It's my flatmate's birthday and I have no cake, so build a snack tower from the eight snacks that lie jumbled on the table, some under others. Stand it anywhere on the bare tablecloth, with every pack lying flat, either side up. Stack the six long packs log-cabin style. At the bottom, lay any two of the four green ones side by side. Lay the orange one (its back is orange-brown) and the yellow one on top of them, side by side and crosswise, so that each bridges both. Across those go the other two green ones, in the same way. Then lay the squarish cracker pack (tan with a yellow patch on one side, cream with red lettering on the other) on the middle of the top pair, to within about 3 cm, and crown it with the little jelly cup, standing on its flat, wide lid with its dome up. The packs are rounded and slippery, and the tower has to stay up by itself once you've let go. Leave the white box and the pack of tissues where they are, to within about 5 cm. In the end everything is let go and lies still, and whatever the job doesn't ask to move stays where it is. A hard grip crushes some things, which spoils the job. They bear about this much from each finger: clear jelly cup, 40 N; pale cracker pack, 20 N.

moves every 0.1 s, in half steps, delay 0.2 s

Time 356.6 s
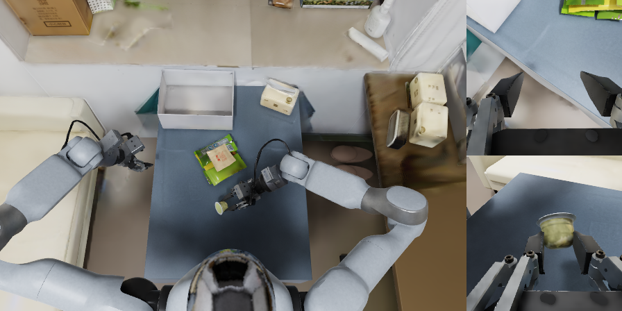C569 R493801320420550466461501592032e618724296 L427794364542587527558497419070e368684268

hold
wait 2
R501500510504492492490
R501500522507486482490
R496494546518478469490
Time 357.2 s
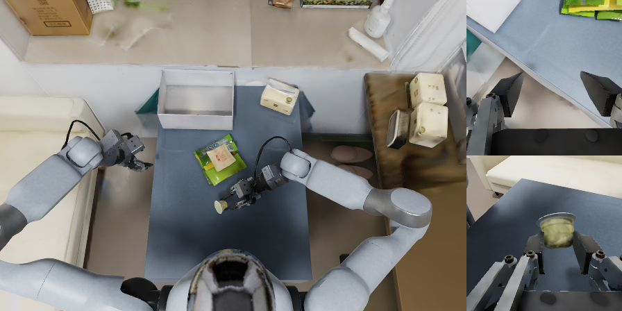C569 R493797319421550465460501592032e618722296 L427794364542587527558497419070e368684268

R499494556524472461490
R495490558530468458490
R499494556532468456490
R501496552534468456490
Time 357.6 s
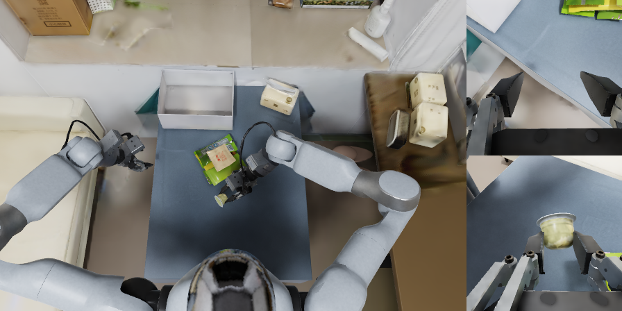C569 R493797327441571461445501584032e608715307 L427794364542587527558497419070e368684268

R501496550536466458490
R501496548538466462490
R500494546540466464490
R502494544544466466490
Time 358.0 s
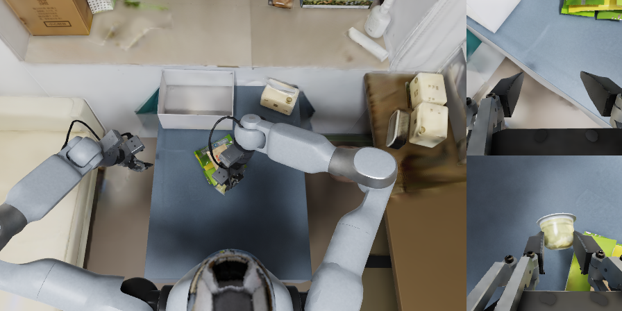C569 R494797337475592472427501568032e591702319 L427794364542587527558497419070e368684268

R500494540544466468490
R500496538545466472490
R500496540547466473490
R502496538549466475490
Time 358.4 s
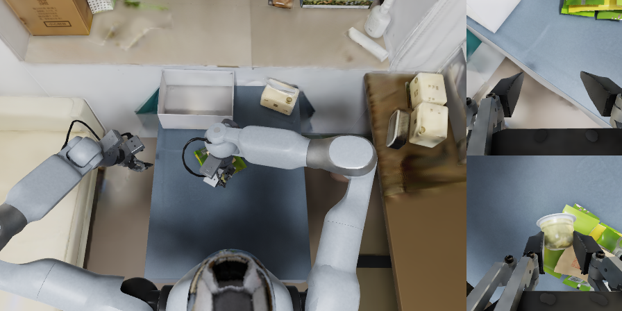C569 R494795347501600500413501550032e575689323 L427794364542587527558497419070e368684268

R500496538551464477490
R502496540551464481490
R502496538549466485490
R504498540548470489490e478510505
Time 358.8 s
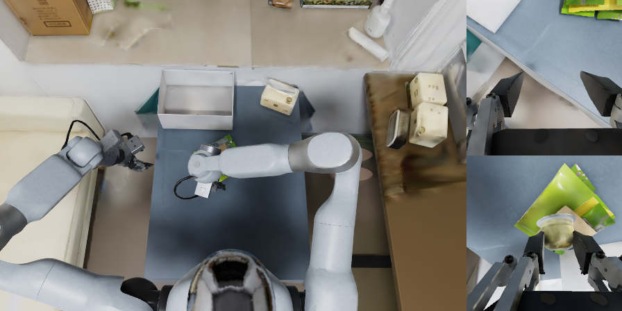C569 R493794357512592538404501528032e563681324 L427794364542587527558497419070e368684268

R504502538544472492490e488528509
R505518528534478494490
R503524528530480494490
R503540522518488497490e501554514
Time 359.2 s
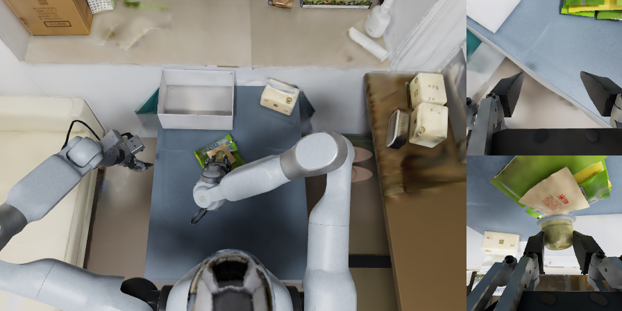C569 R493792366506573569400501508032e558681324 L427794364542587527558497419070e368684268

R507552512504496498490e521576517
R508548504
R498530504
R498514504500500500526e520542505
